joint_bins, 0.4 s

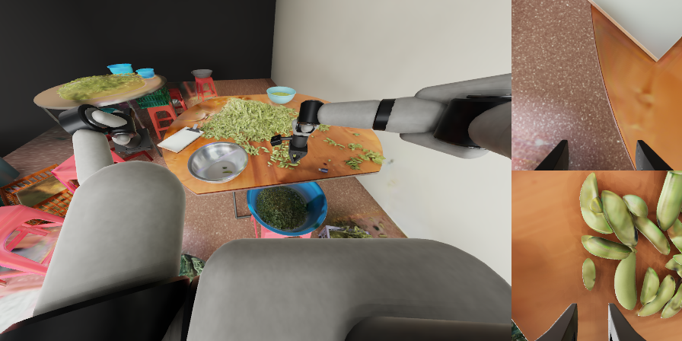R joints -74 31 -74 -89 14 57 -59, 529 -108 53, 2 0 -100, 98 -19 2, 17. L joints -11 36 37 -110 57 89 19, 520 489 128, 60 21 -77, 34 -94 1, 37. Torso joints 513. Base. Camera 63 60 468, 70 0 -72, 0 -100 0

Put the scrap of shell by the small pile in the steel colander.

138 123 127 134 124 125 134 49 128 128 128 128 128 128 128 105 128 128 128 128
